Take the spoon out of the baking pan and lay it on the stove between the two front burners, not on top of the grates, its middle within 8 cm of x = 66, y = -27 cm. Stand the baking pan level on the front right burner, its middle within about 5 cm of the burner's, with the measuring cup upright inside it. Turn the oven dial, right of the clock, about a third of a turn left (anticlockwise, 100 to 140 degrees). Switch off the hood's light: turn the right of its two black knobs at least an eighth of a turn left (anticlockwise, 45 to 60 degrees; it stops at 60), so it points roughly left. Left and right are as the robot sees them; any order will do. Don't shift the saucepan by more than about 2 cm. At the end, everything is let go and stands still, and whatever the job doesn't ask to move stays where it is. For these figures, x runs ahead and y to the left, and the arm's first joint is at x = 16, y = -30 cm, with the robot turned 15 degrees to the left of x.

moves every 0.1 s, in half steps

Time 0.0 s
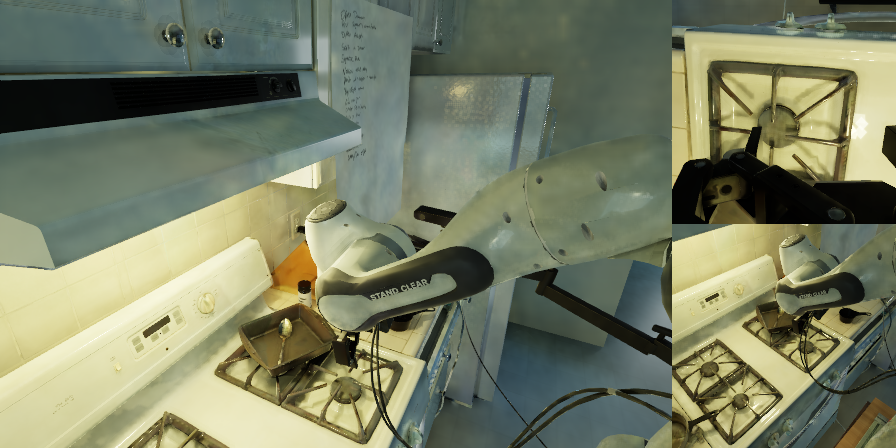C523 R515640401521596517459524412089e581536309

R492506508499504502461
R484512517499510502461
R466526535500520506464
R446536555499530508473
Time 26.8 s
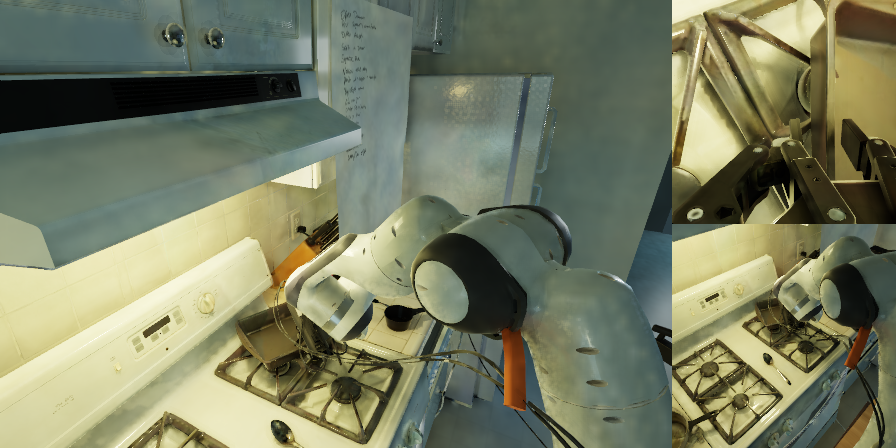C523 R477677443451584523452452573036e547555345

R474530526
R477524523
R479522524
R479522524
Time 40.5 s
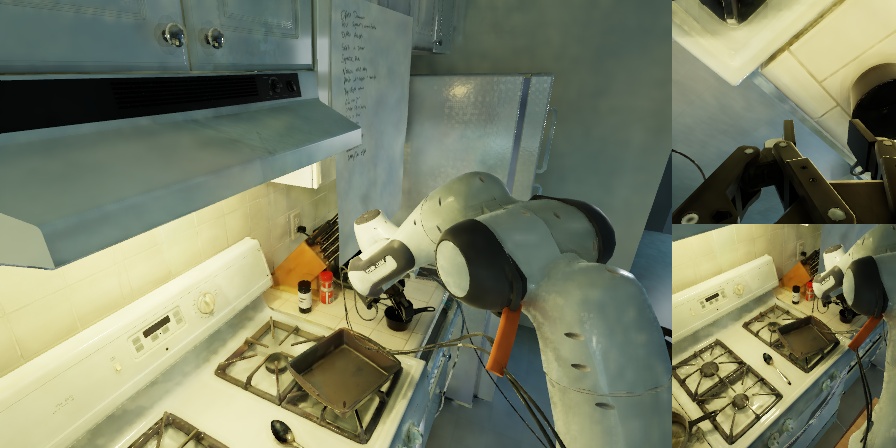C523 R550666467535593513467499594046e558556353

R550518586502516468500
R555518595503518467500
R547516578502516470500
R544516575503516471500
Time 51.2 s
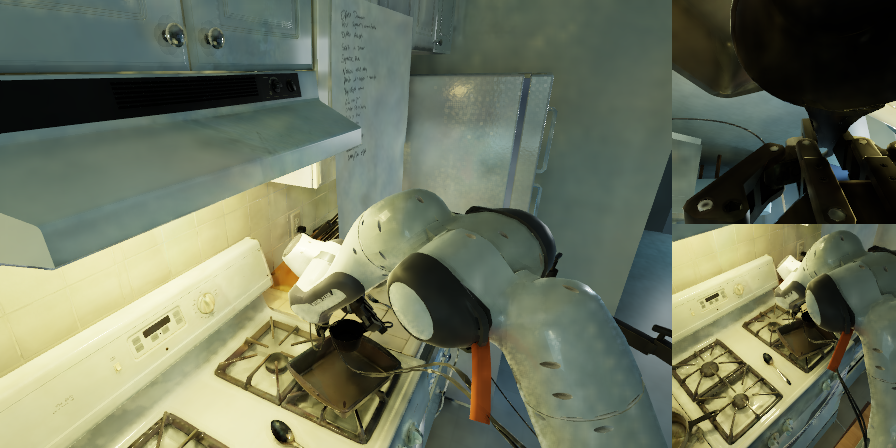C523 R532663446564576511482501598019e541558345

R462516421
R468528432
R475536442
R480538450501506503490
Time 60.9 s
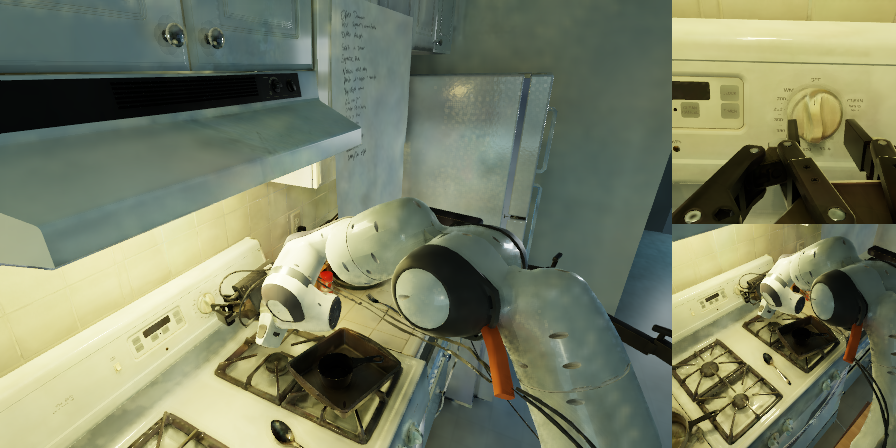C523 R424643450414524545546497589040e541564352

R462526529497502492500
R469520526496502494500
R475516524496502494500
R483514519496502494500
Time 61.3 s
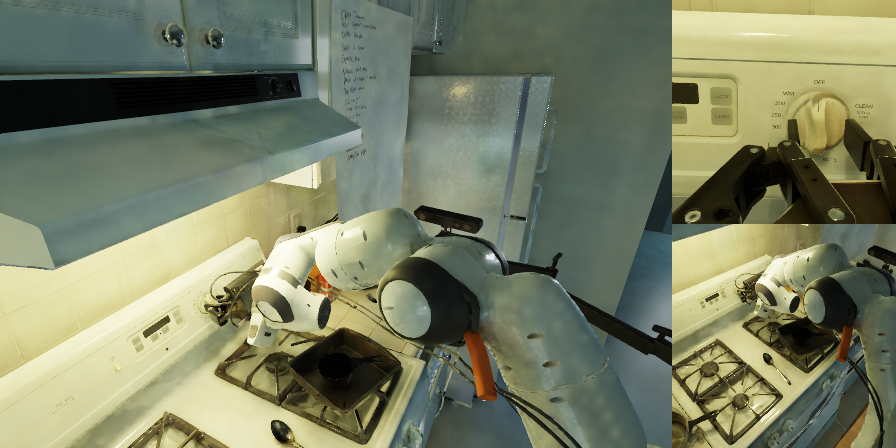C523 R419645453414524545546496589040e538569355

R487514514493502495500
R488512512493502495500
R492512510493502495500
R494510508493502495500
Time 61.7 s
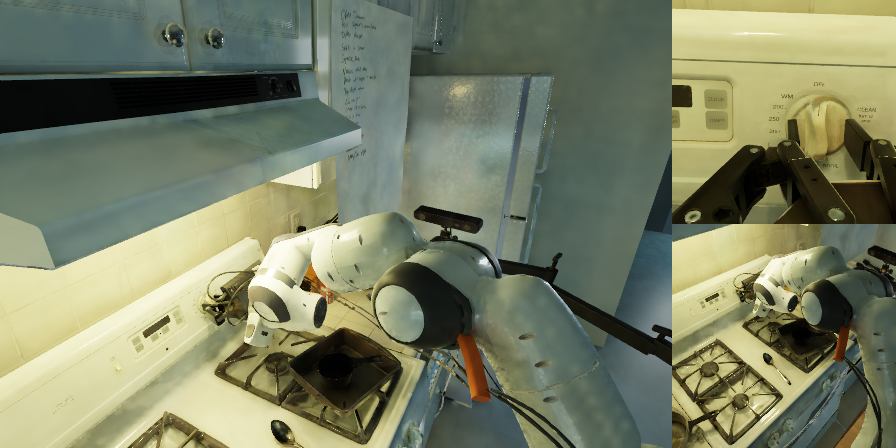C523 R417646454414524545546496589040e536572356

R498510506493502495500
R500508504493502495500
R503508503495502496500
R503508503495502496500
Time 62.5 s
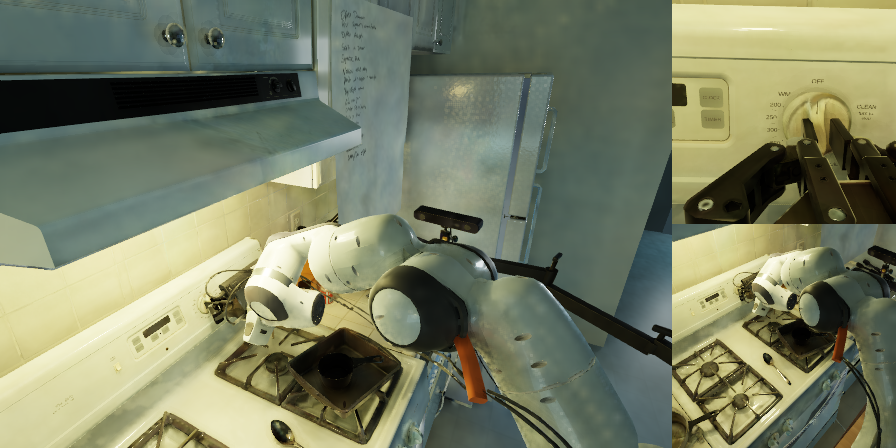C523 R417647455415527545546497589016e535573356

R502502501500500500482
R503502503500500500487
R503502503500500500487
R503502503500500500487
R503502503
R503502503
R503502503
R503502503
R503502503511496494490
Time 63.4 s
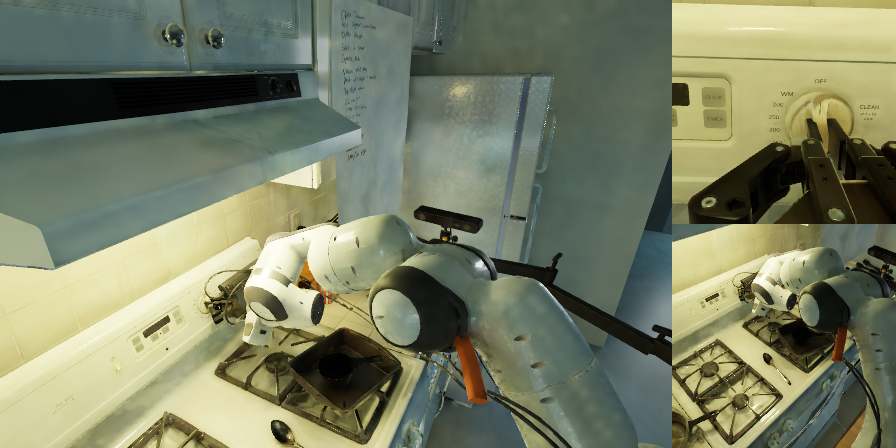C523 R417647455415528545546496589013e535573356

R503502503525492487490
R503502503547486476490
R503502503564480466490
R504500502575476462490
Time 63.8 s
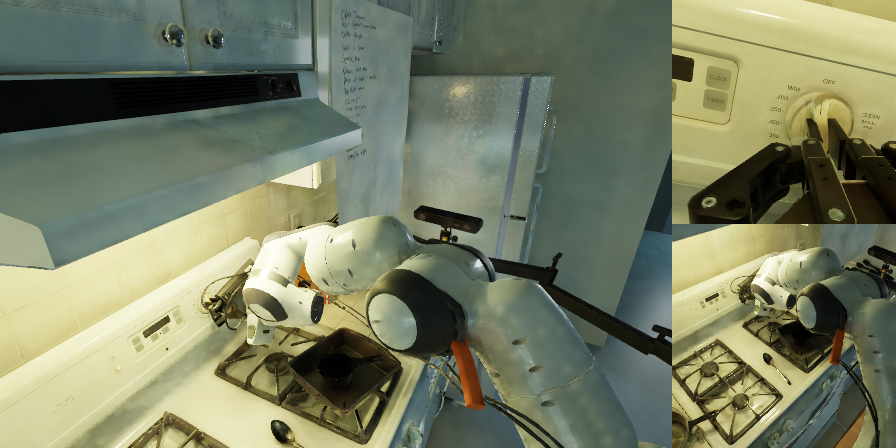C523 R417647455415529545538474589013e534572354

R504500502580474460490
R504500502584474460490
R504500502584472460490
R504500502584472460490
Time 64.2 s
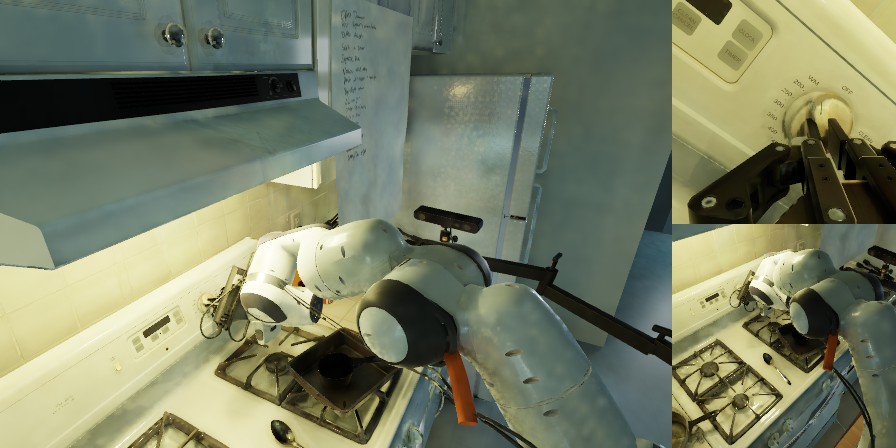C523 R417647455416530545517435574013e531572351

R504500502584472461490
R504500502584472461490
R502502501584472461490
R502502501584472461490
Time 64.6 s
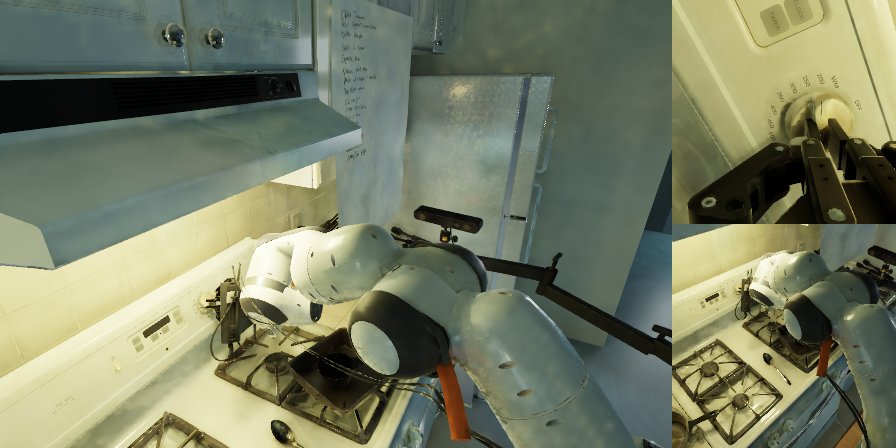C523 R417647455416530545492410544013e528572348

R502502501584472461490
R503502499584472461490
R503502499584472461490
R503502499585472462490
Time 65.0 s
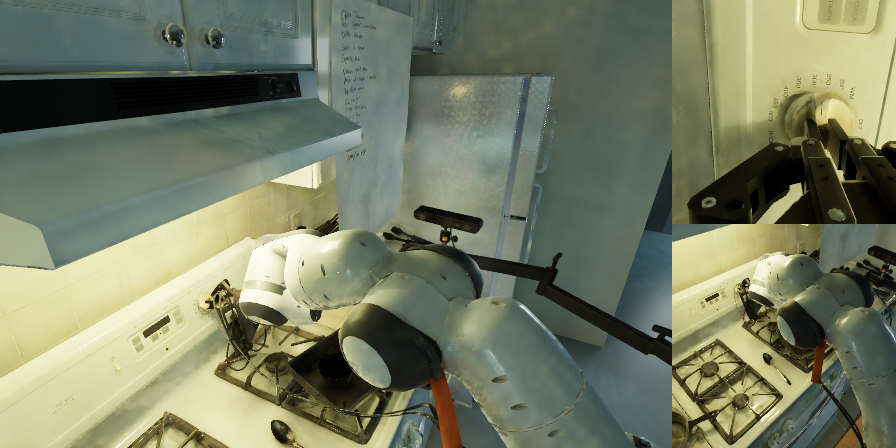C523 R417647455416530545468405504013e525573345

R503502499585472462490
R503502499575474466490
R503502499564478473490
R505502498542486483490
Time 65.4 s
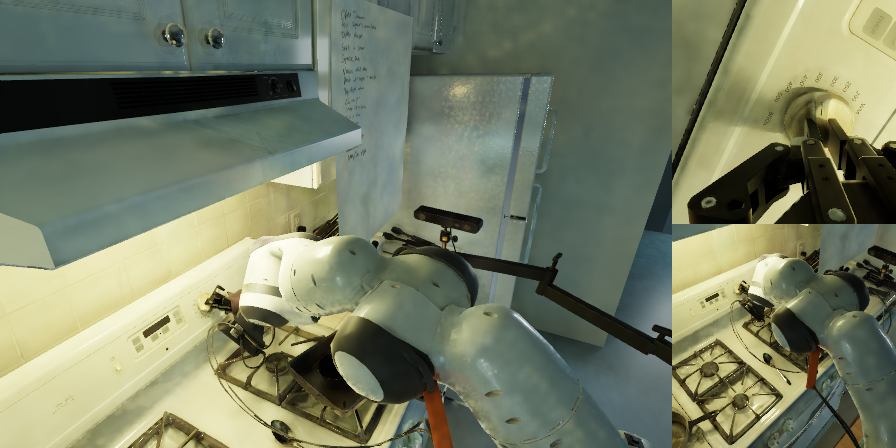C523 R417646455416530545455416471013e523573343

R508502497527490492490
R510502496516494498523
R513500495511496500523
R516498492508496501523
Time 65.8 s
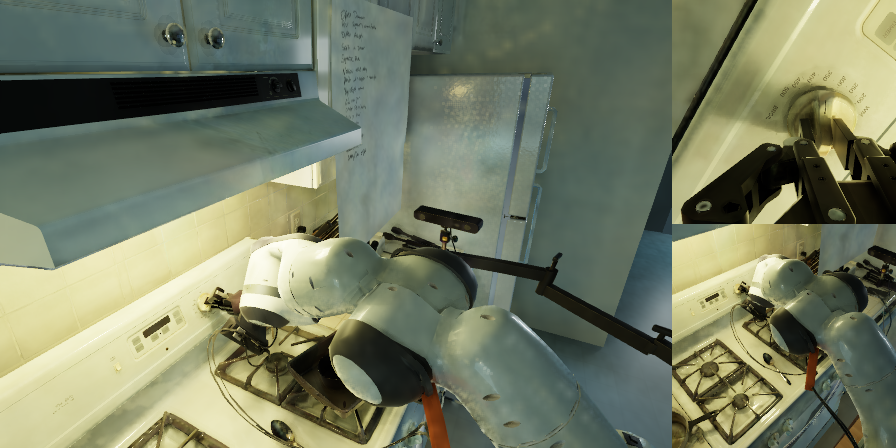C523 R417647456416530546451421463027e523574342

R519494486507496503514
R516492483507496503505
R514490482505496504500
R512488481505496504500
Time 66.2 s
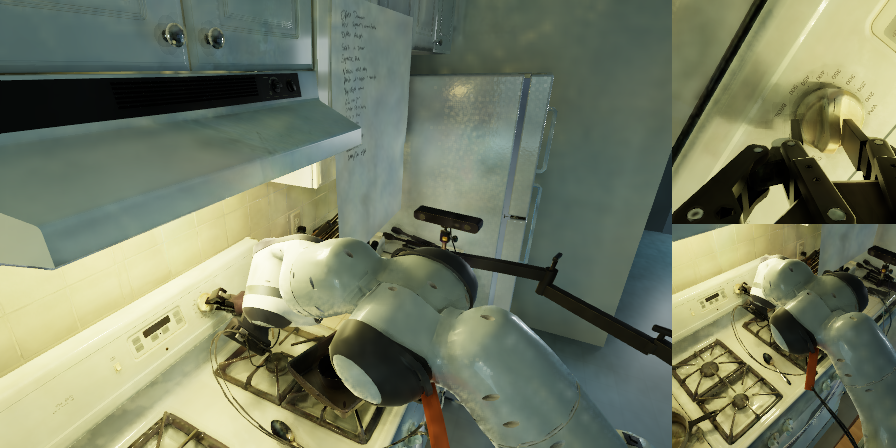C523 R418648456416530546451421463037e523574343

R510486481505496504500
R510486481505496504500
R510486481505496504500
R511488483506498502500
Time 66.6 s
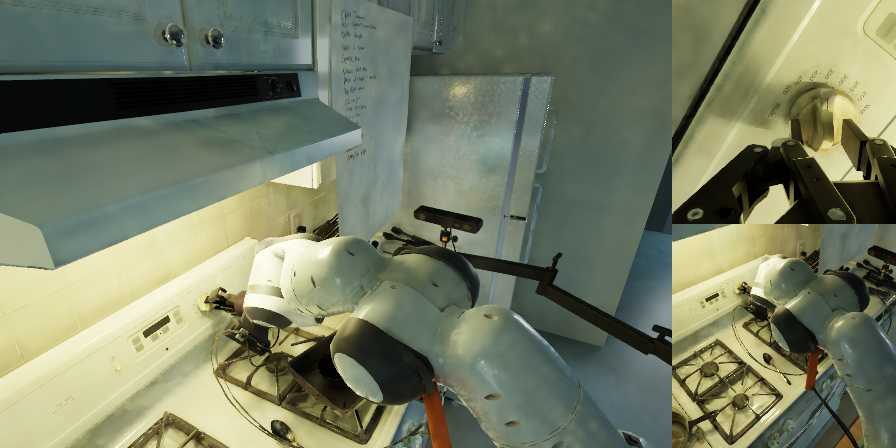C523 R418646455415528545453421461037e523573342

R513494486
R509500489
R505504493
R502506496
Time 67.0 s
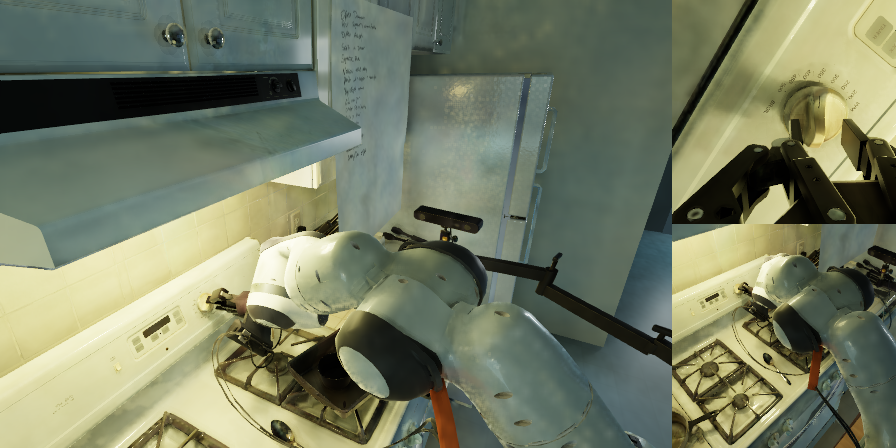C523 R420645453415527545453421460037e525570341

R499506502
R497504503
R496502505
R496502505
R496500505
R496500505
R496502505
R496500505
R496500505
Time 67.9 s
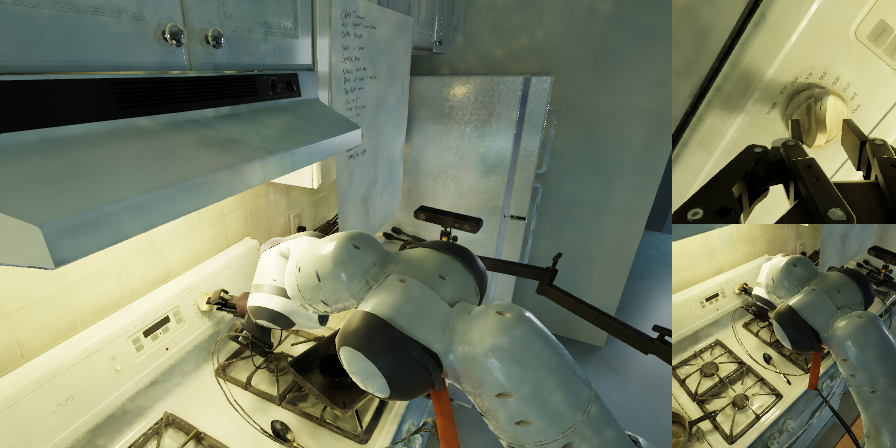C523 R420646453415527545453421460037e525570341

R507498499500500500486
R518494493500500500486
R544482484496502500489
R569468475493504501500
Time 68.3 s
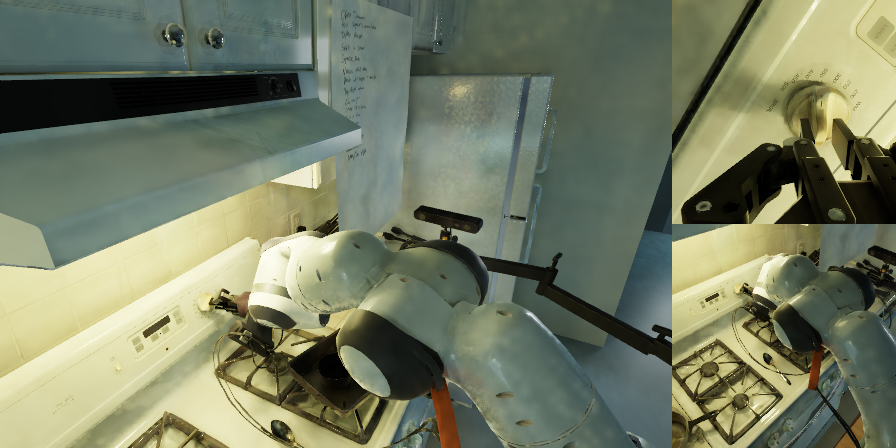C523 R421645453416528546453421461022e526569341

R565468473493504501500
R587446463487506505500
R604432455480510507500
R623414454473514508500
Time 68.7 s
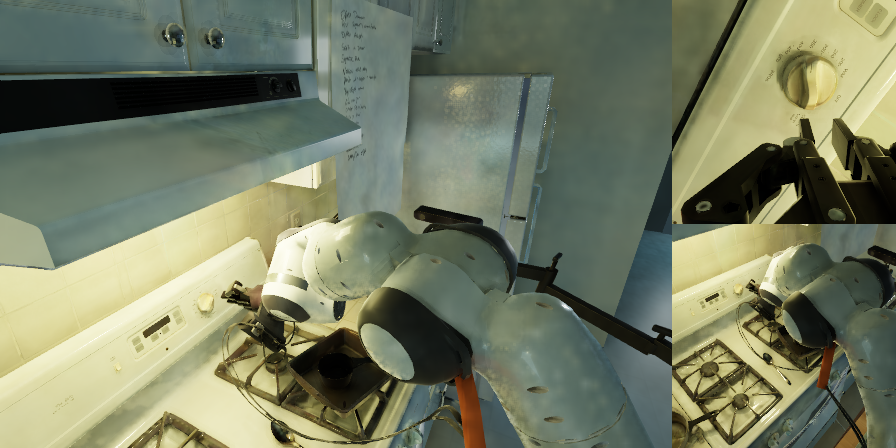C523 R431638452417528548453418466022e532561338

R637402453466516509500
R641396453461518510500
R642396451459520511500
R640398451457520510500
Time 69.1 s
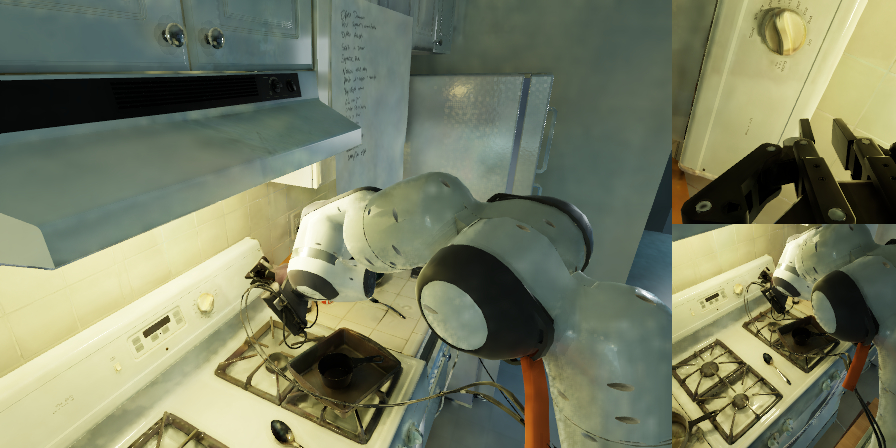C523 R449623450420531552455412484022e547549332

R638400450457520510500
R636402451459520511500
R636402451459522511500
R633404452459522511500
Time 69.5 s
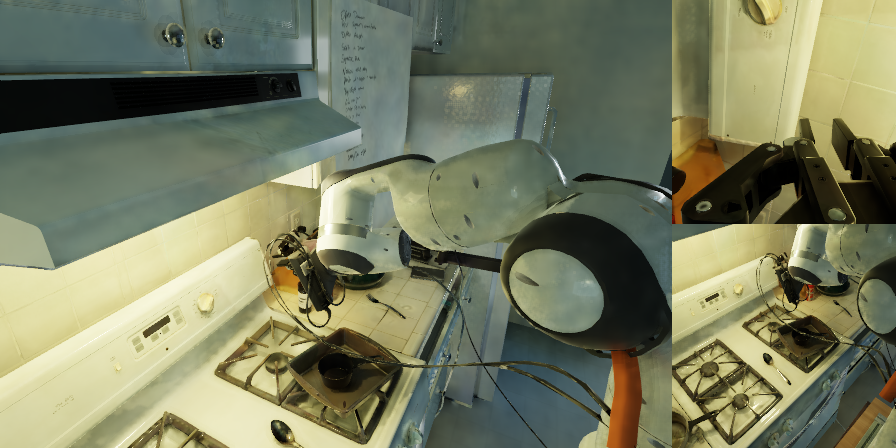C523 R467608448424537554459409506022e563541324

R633402452460522512500
R630402453460522513500
R628406454461522514500
R598434459470516509500
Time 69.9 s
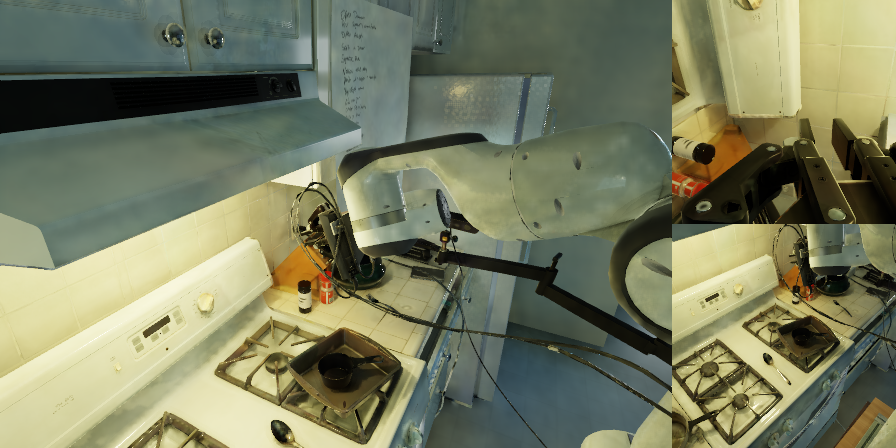C523 R484593445428543554466410526022e579537315

R598434459470518509500
R601430460467520510500
R605412462464522513500
R606398460464520518500
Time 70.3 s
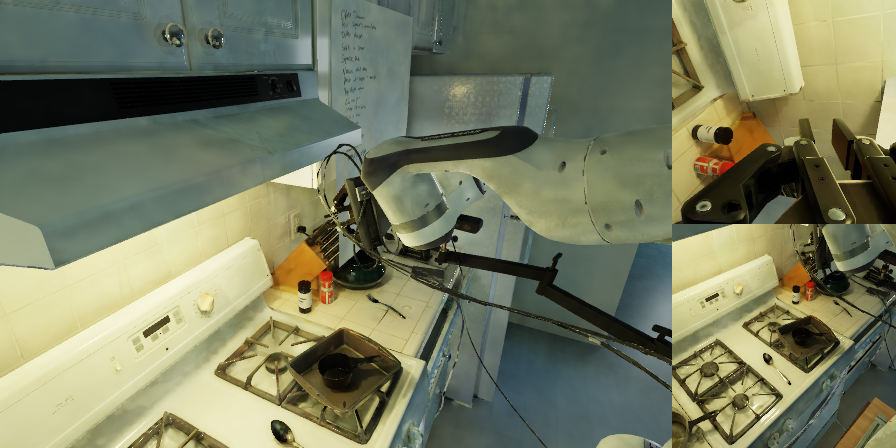C523 R498581443431547555473413541022e590537305

R596384462465520522500
R585378464464518524500
R569370470465518526500
R556362480467518527500
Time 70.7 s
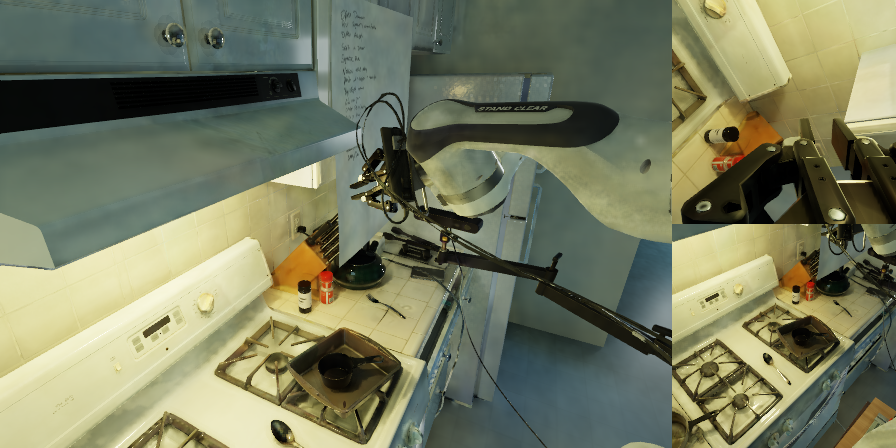C523 R511562439429546553489418556022e595538295

R546358489468518530500
R537358494468518530500
R521358502469514532500
R507358509468512534500
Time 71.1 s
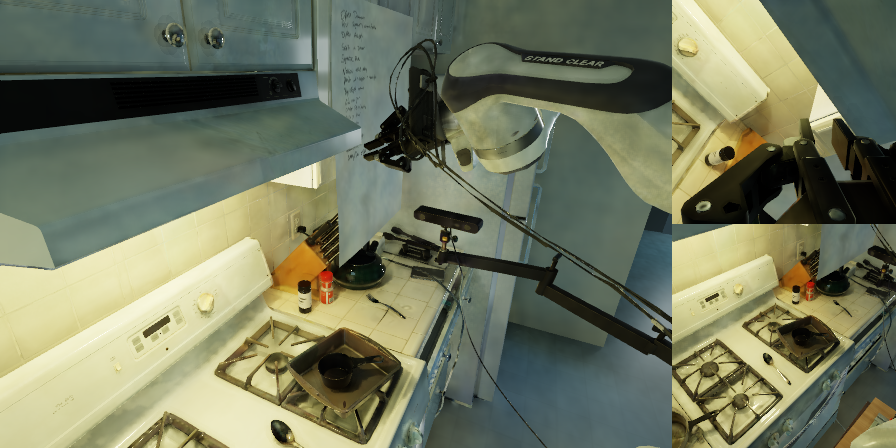C523 R516540437425540553506425566022e596539292

R487358521470508540500
R473358534471504542500
R450372546473502543500
R433384556477500540500
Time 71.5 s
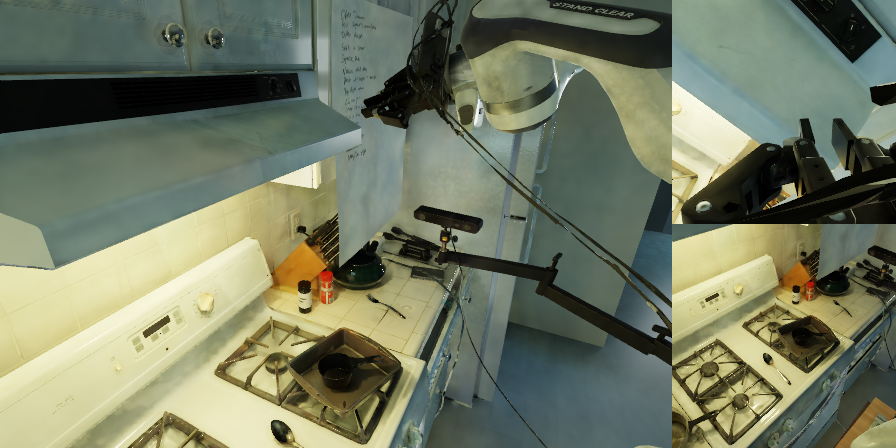C523 R514519439419529551522436573022e593538297

R416416560480500533500
R411440562480498526500
R415458562483500521500
R426472558487500516500
